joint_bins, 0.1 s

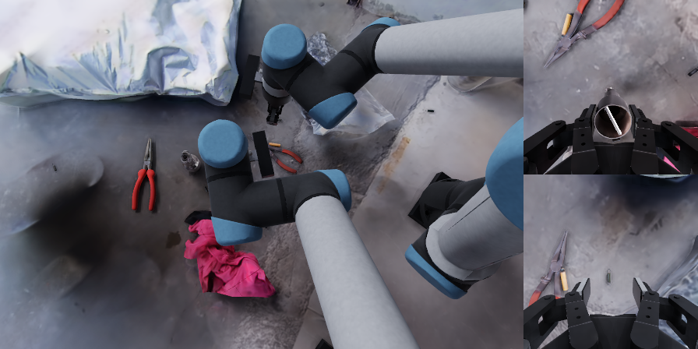R joints -189 -70 123 -144 -90 -35, 496 -199 75, 1 0 -100, 42 -91 1, 50. L joints -223 -70 118 -139 -90 87, 465 0 96, 1 -1 -100, -77 64 -1, 37. Camera 334 71 860, 11 -14 -98, -79 -61 0

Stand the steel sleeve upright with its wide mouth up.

128 128 128 128 128 128 149 128 128 128 128 128 128 0
